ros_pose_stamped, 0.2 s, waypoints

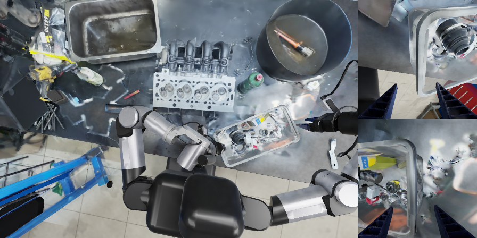R 376 -462 167, 4 42 -91, 50 -79 -34, 61. L 173 -90 156, -3 -42 -91, 50 -79 35, 60. Camera 281 62 1006, 2 6 -100, 16 -99 -6
right_pose: {position: {x: 0.3760, y: -0.4617, z: 0.1670}, orientation: {x: -0.945, y: -0.249, z: -0.072, w: 0.201}}
right_gripper: {position: 0.0612}
left_pose: {position: {x: 0.1730, y: -0.0902, z: 0.1557}, orientation: {x: 0.944, y: 0.250, z: -0.071, w: 0.203}}
left_gripper: {position: 0.0604}

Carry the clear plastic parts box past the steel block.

right_pose: {position: {x: 0.3761, y: -0.4618, z: 0.1671}, orientation: {x: -0.945, y: -0.249, z: -0.072, w: 0.201}}
right_gripper: {position: 0.0620}
left_pose: {position: {x: 0.1732, y: -0.0891, z: 0.1555}, orientation: {x: 0.944, y: 0.250, z: -0.071, w: 0.203}}
left_gripper: {position: 0.0611}
